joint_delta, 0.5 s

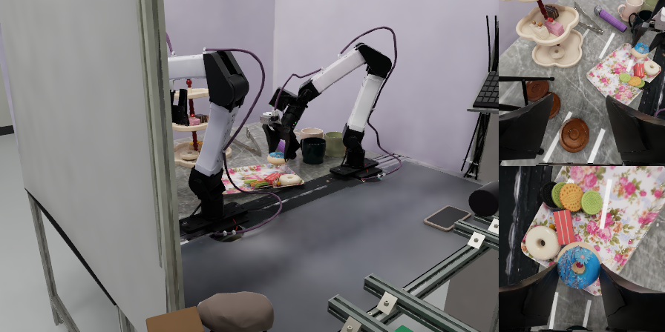R joints 43 76 38 -25 -37 -46, 144 -61 82, -13 70 -70, 98 18 0, 64. L joints 26 72 65 -76 70 83, 250 270 247, 45 -83 -34, -88 -47 0, 85. Camera -881 879 583, 73 -58 -36, -62 -78 0

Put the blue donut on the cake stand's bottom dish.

R500486499472497502493 L500500500500500500501
